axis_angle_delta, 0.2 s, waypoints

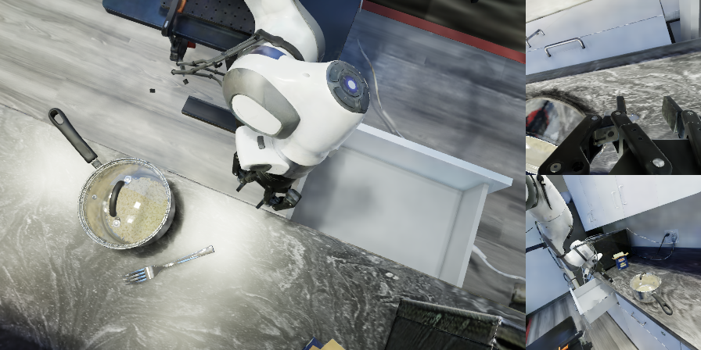R 524 227 93, 30 -27 -91, 35 92 -16, 44. Camera 653 296 823, -23 -8 -97, -34 94 0

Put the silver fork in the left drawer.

position: 6.1 -2.1 -1.0; rotation: 0.38 0.26 -0.89 14.2; gripper: 4.4
